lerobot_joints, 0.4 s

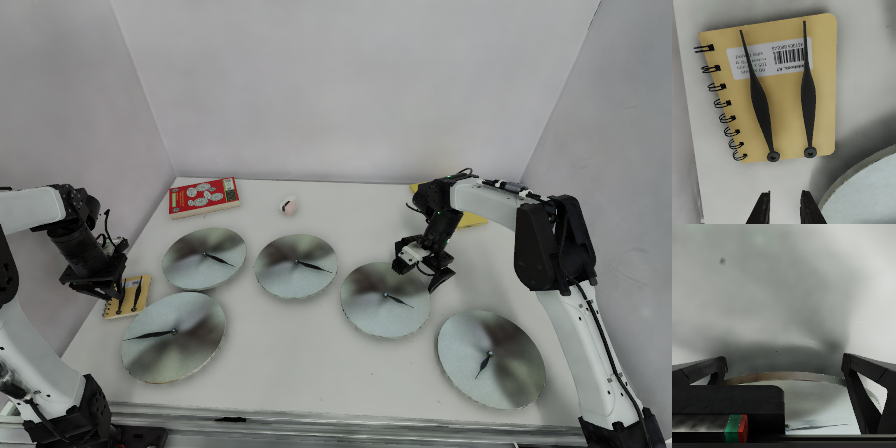R joints 24 144 121 -75 -22 -109, 389 -160 17, -27 30 -92, -75 -66 1, 96. L joints 21 98 65 -60 0 13, 267 500 69, -4 -2 -100, 13 -99 2, 20. Camera -148 9 691, 73 3 -69, 5 -100 1
{"right_j1.pos": 23.8, "right_j2.pos": 143.6, "right_j3.pos": 121.0, "right_j4.pos": -74.7, "right_j5.pos": -22.2, "right_j6.pos": -108.8, "right_grip.pos": 100, "left_j1.pos": 20.8, "left_j2.pos": 97.9, "left_j3.pos": 65.3, "left_j4.pos": -59.9, "left_j5.pos": 0.5, "left_j6.pos": 12.9, "left_grip.pos": 21}

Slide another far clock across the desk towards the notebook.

{"right_j1.pos": 31.5, "right_j2.pos": 135.1, "right_j3.pos": 108.8, "right_j4.pos": -68.3, "right_j5.pos": -23.7, "right_j6.pos": -101.6, "right_grip.pos": 100, "left_j1.pos": 22.2, "left_j2.pos": 97.8, "left_j3.pos": 61.3, "left_j4.pos": -55.1, "left_j5.pos": -0.2, "left_j6.pos": 10.2, "left_grip.pos": 20}
